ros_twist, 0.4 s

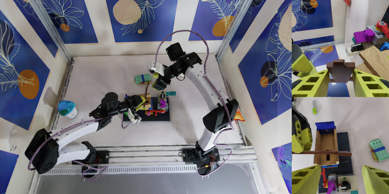R 320 -54 273, 9 67 -74, 99 -13 1, 56. L 237 7 211, 39 -89 -25, -2 27 -96, 31. Camera -169 -15 949, 51 1 -86, -2 -100 -2

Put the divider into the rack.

right_twist: {linear: {x: 0.000, y: 0.000, z: 0.000}, angular: {x: 0.00, y: 0.00, z: 0.00}}
right_gripper: {position: 0.056}
left_twist: {linear: {x: -0.002, y: 0.002, z: -0.035}, angular: {x: 0.05, y: 0.05, z: 0.00}}
left_gripper: {position: 0.000}
